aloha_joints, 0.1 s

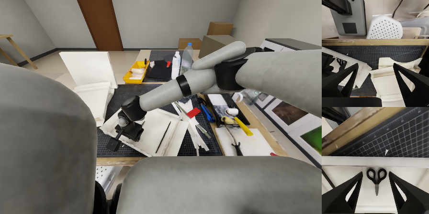R joints -79 -9 -94 -95 -1 32 -62, 308 202 26, 0 0 -100, 43 90 0, 65. L joints -63 119 -67 -128 -89 -66 3, 226 408 155, 1 0 -100, 0 100 0, 89. Torso joints 554. Base. Camera 64 61 488, 70 0 -71, 0 -100 0
[-1.106, 2.071, -1.168, -2.233, -1.562, -1.160, 0.054, 0.99, -1.380, -0.150, -1.634, -1.661, -0.013, 0.553, -1.088, 0.72, 0.554, 0.000, 0.000, 0.000]

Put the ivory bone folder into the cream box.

[-1.106, 2.071, -1.168, -2.233, -1.562, -1.160, 0.054, 0.99, -1.477, -0.058, -1.562, -1.777, 0.011, 0.539, -1.120, 0.74, 0.554, 0.000, 0.000, 0.000]
